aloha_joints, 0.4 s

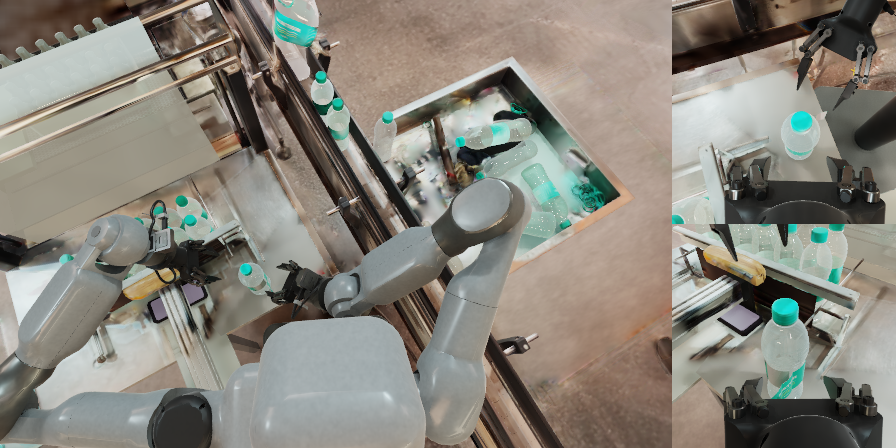R joints 53 69 -104 135 113 4 33, 312 120 159, 32 63 -70, 89 -45 0, 72. L joints 146 6 -127 -120 -26 41 81, 333 244 257, 4 -40 -92, -99 -10 0, 65. Camera 66 -44 1214, 35 -2 -94, -8 -100 -1
[2.555, 0.112, -2.208, -2.089, -0.453, 0.717, 1.413, 0.72, 0.921, 1.196, -1.816, 2.357, 1.972, 0.076, 0.582, 0.80]

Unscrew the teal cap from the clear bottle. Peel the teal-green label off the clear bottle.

[1.520, 0.716, -1.076, -2.156, -1.145, 0.727, 0.812, 0.68, 0.928, 1.285, -1.695, 2.371, 2.243, 0.025, 0.734, 0.58]
